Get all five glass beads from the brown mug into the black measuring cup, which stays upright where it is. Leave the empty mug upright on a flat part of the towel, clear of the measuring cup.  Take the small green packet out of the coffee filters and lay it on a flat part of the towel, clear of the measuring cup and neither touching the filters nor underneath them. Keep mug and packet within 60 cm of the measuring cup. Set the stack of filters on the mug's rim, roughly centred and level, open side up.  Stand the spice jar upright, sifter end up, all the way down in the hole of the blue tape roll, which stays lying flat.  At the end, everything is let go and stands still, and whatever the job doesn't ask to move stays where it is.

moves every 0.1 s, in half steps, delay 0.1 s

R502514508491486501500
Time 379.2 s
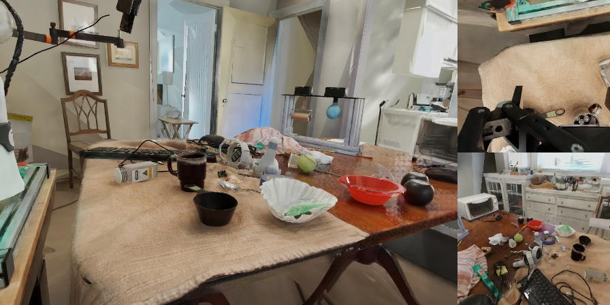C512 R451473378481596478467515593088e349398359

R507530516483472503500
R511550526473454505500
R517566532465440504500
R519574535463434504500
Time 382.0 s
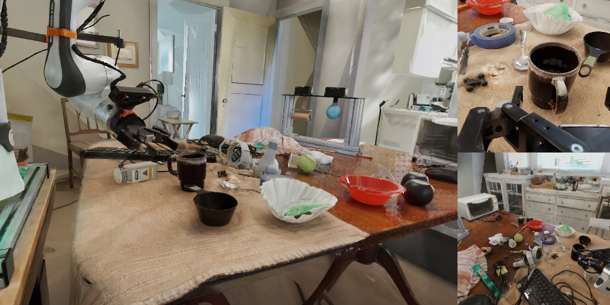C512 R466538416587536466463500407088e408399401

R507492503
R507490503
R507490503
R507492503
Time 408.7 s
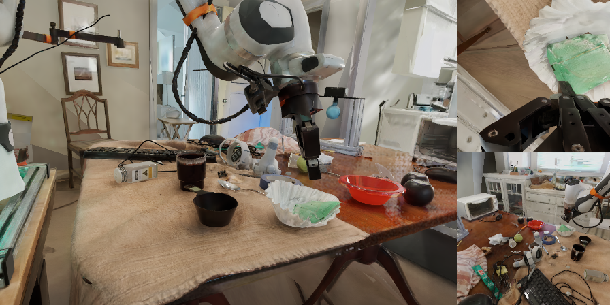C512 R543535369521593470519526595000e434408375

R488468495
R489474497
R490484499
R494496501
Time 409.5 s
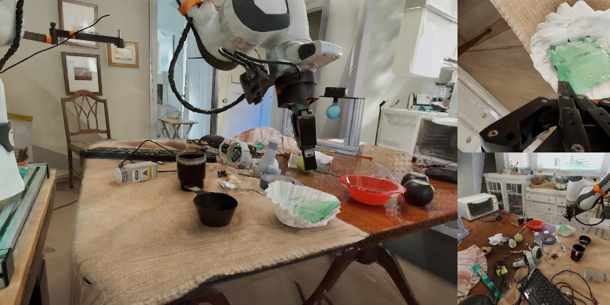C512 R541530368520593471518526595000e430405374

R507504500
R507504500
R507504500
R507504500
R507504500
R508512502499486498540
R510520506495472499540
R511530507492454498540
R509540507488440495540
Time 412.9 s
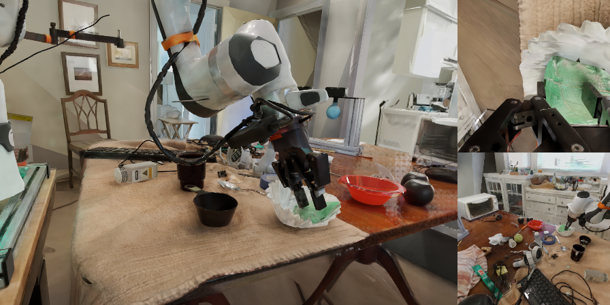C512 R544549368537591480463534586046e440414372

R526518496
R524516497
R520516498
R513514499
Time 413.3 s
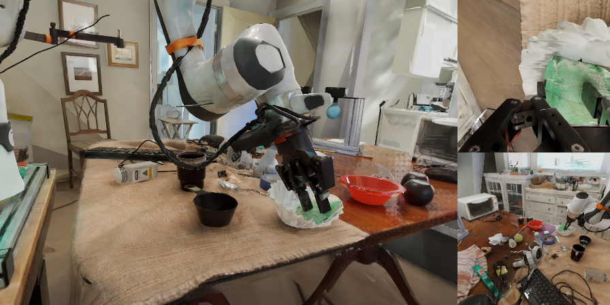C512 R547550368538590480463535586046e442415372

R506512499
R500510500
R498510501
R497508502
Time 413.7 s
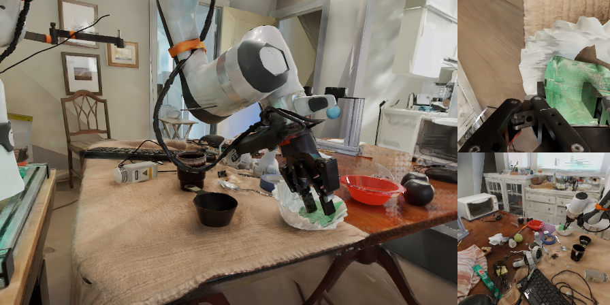C512 R548551367538590480463535586046e443417372

R497508502
R497508502
R495508503
R495508503
R495508503
R495508503
R495508503
R495508503500502500460
R495508503500502500460
R494508501500502500460
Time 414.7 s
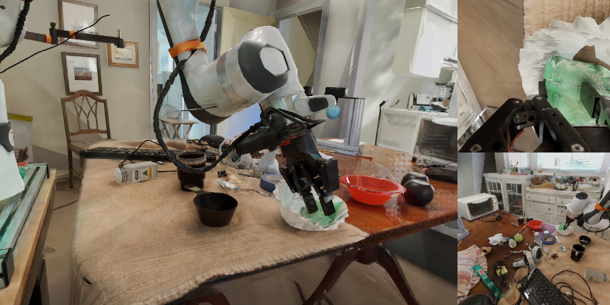C512 R549551368539590480463535586038e443417372

R493510500499502503467
R491510501499504503475
R489512502499504503482
R489512502499504503483
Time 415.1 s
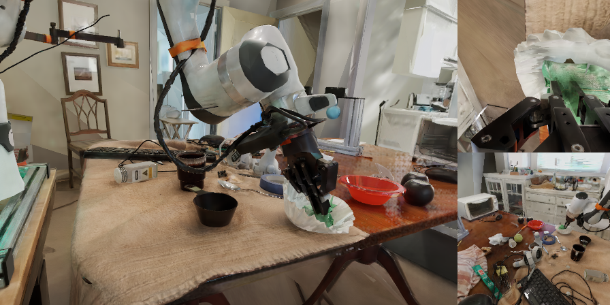C512 R549551367539590480463535586016e443417372

R489512502499504503484
R489512502499504503484
R489512502
R489512502
R489512502
R489512502
R489502502
R488492503
R486472504
R486456504
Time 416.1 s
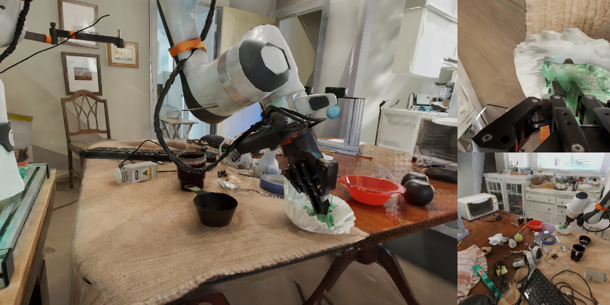C512 R549550367540590480463535586014e443416371

R481420504500502504486
R478390506499502505491
R474382504
R468382501
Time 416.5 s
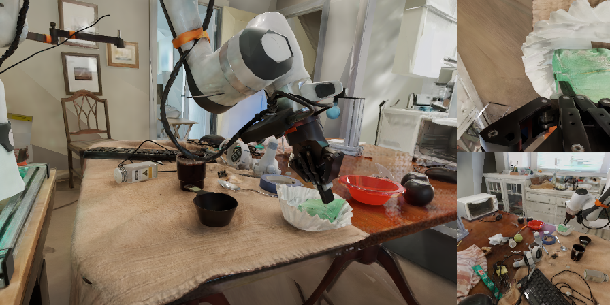C512 R552543368540590481464534587000e440414370

R459416501
R454448502499502505500
R453472503500502507500
R457482502500502507500
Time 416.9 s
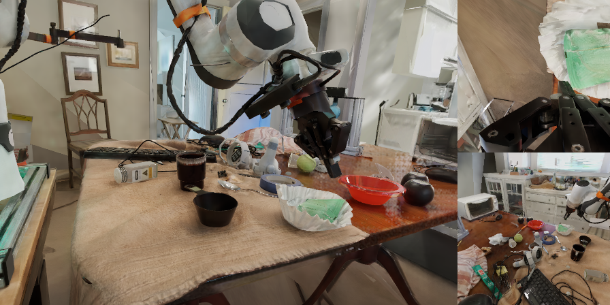C512 R552532368541589480465536587000e435409369

R460482503500500507500
R463480501
R469478502
R477478500
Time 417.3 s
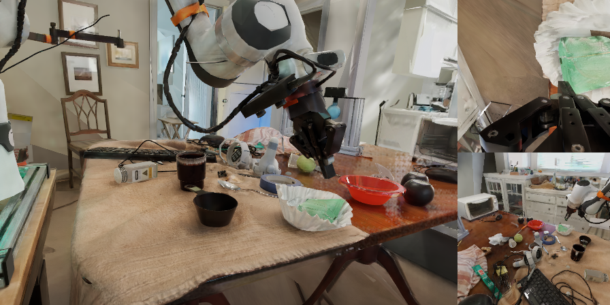C512 R549533368538590480464534587000e433407369

R486482499
R495490499
hold
R504504500
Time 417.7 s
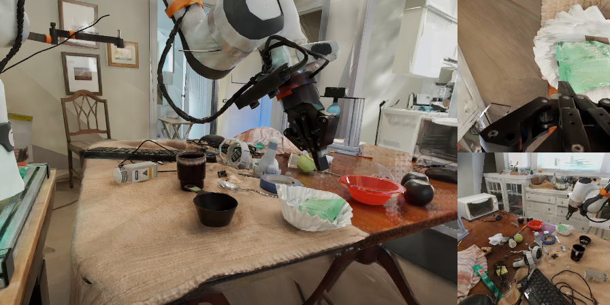C512 R546530368538590480463535586000e430405369

R507506500
R507506500
R508506502
R508506502
R508506502
R508506502
R508504502
R508502502
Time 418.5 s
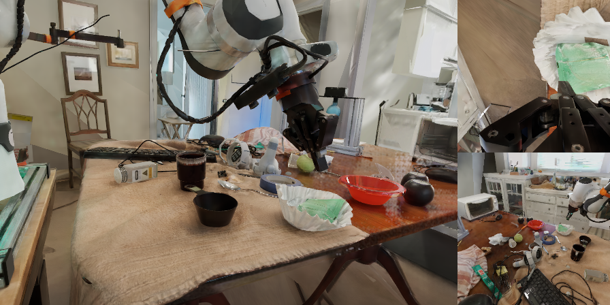C512 R546530368537591480463534586000e430405369

R510500501
R507500500
R505500501
hold
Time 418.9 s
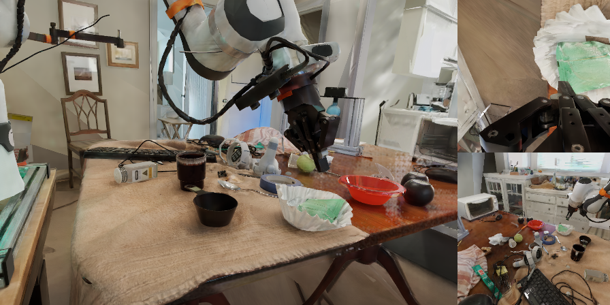C512 R547530368537591480463534586000e431405369

hold
hold
hold
R504514502505486504540
R508528505508470509540
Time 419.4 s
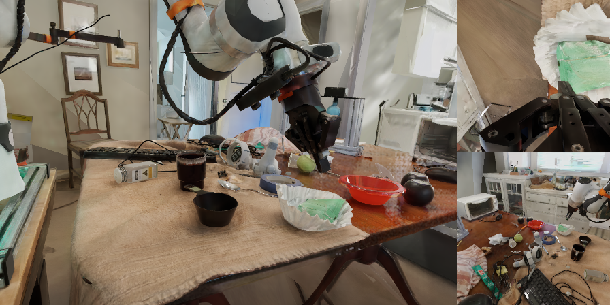C512 R547530368537591480463534586001e431406368

R511536503510462513540
R513540499511460514540
R516538500512460512540
R515538502510462513532
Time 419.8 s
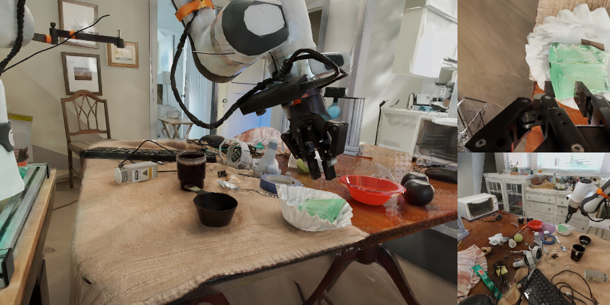C512 R548535369534594491446527580034e434408363

R513538506511462514523
R511538507509462515514
R509526507507472512506
R507516503504484507500
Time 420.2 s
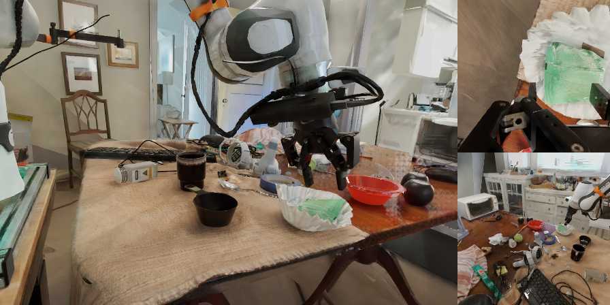C512 R550540369529596502431520570062e437413355

R502508503501492506500
R496504505500496504500
R493500504
R494500501
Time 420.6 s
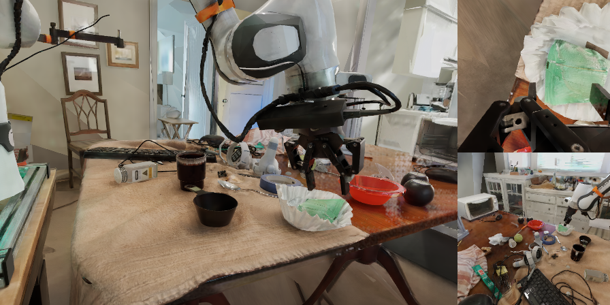C512 R551541370528596505428518567062e438415352

R495500499
R495500496
R496500498
hold
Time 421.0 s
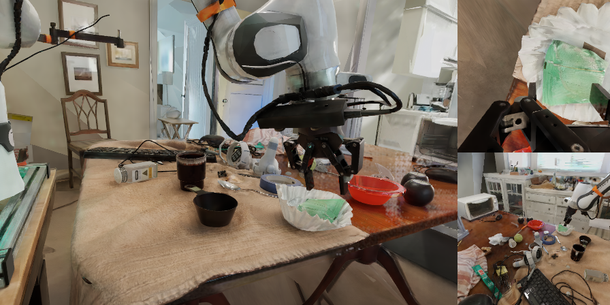C512 R551542370527596505427517566062e438415352

hold
hold
hold
R507528500500498500484
R514558501501496497484
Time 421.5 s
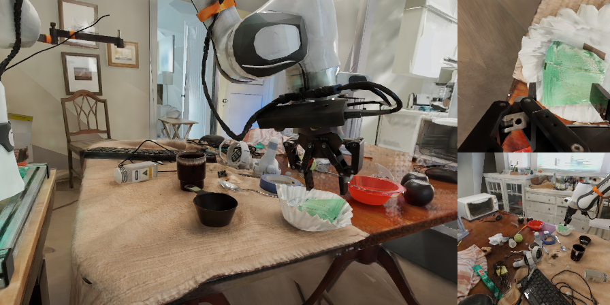C512 R550542370527596505427517566060e439416352

R519568500501496497487
R525568499
R528556500
R528540500497498495500
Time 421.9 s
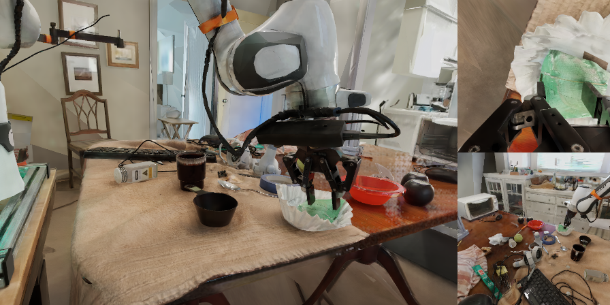C512 R550549370525597507426515566046e441419351

R525524499497498495500
R521514499496498493500
R518510499496498493500
R515510498497498495500
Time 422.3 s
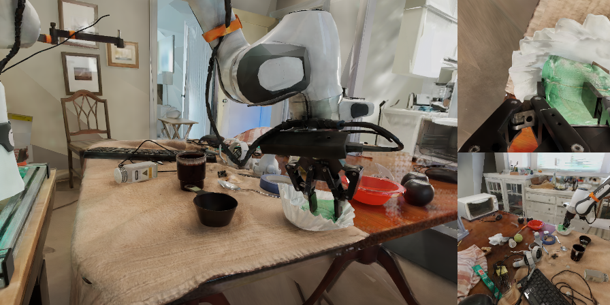C512 R552552370525597507426514566046e444422350

R513510499497498495500
R513510499497498495500
R512510500
R509510499
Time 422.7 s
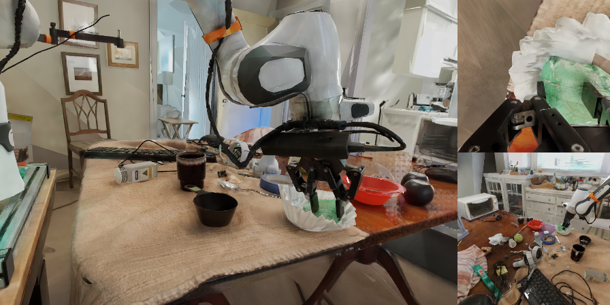C512 R553552370527596506426516565046e444422350

R504508500
R502508499
R502506499
R499506498
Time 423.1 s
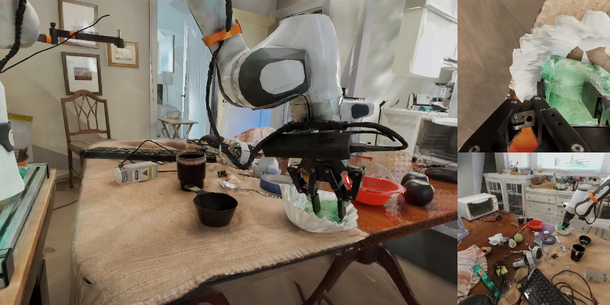C512 R554553370528596506425518564046e445423351

R499506498
R499506498
R499506498
R499506498
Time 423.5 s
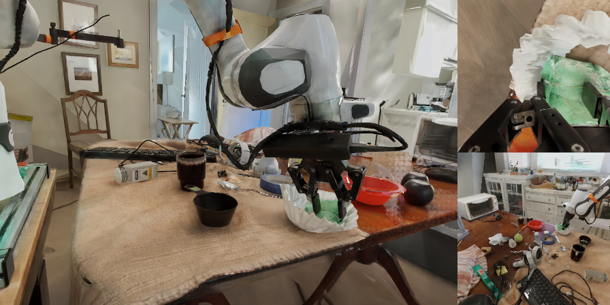C512 R554553370528596506426518565046e445423351

R499506498
R499506498
R499506498
R499506498
R499506498
R499506498
R499506498500502500509
R499506498500502500509
R497506499501502502506
R493506504
R493504504
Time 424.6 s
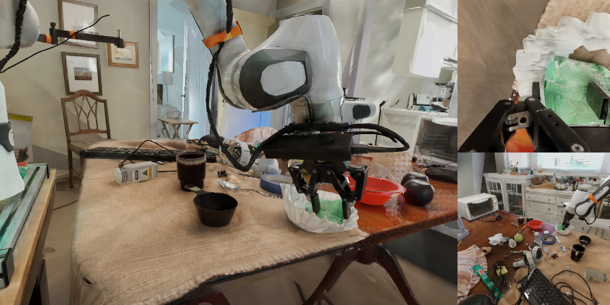C512 R554553370529596506426518565055e445423351

R493504504
R493504504
R493504504
R493504504
